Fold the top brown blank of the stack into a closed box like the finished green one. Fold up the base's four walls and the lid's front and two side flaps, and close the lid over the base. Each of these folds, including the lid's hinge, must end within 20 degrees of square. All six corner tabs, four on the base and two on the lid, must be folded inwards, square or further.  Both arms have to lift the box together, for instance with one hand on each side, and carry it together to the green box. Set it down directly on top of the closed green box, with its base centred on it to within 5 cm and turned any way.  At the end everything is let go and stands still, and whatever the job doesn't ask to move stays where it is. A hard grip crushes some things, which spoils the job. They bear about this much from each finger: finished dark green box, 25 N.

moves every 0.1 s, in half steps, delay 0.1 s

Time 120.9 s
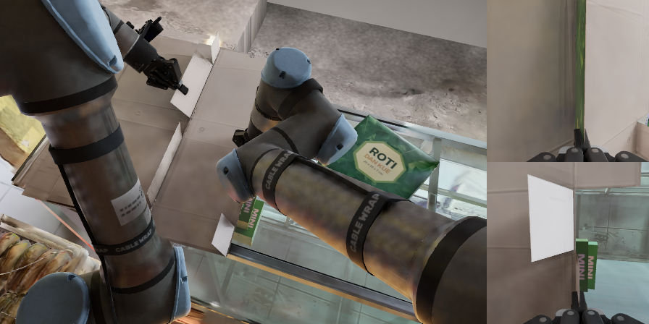C559 R508687359488599503596513474002 L464689416568571481568429481001

R528496488495500476499 L538498486
R523496488494500479499 L531498487
R528496488495500480499 L534498487
R530496487496500482499 L536496487
R531496487496500484499 L536496487
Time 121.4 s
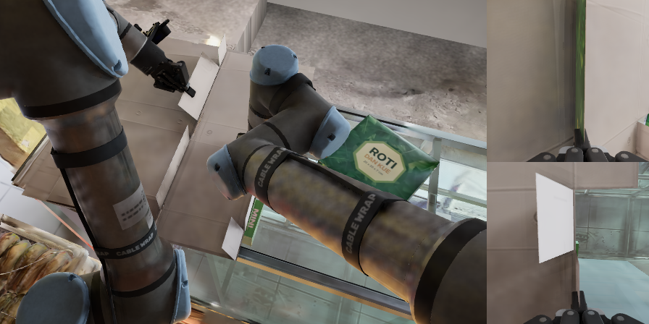C559 R512687357499600500596501473002 L469690414568571481568429481001

R531496487497500486499 L536496487
R530496487498500487499 L534498487
R526498489497500490499 L530498489
R521504489498500492499 L526502489
R518508491 L522506491
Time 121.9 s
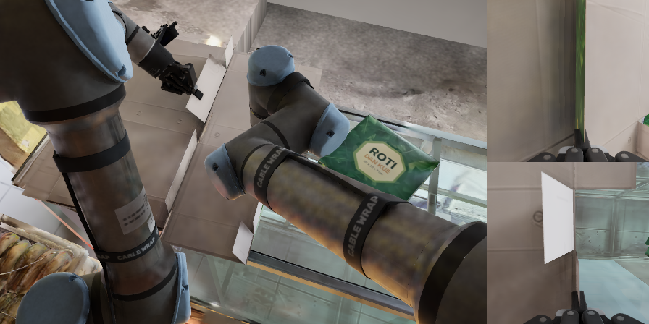C559 R516687356506600498596493474002 L474690412568571481568429481001

R516512492 L519510493
R513514494 L515512495
R512514496 L513512496
R510514497 L512512496
R510512497 L510512497
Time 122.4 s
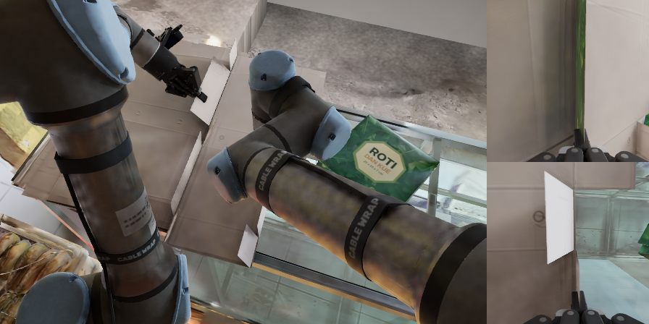C559 R518689354508600498596491474002 L476691411568571481568429481001

R510512497 L510512497
R508512498 L508512498
R508512498 L508512498
R506510499 L508510498
R505510497 L508510498
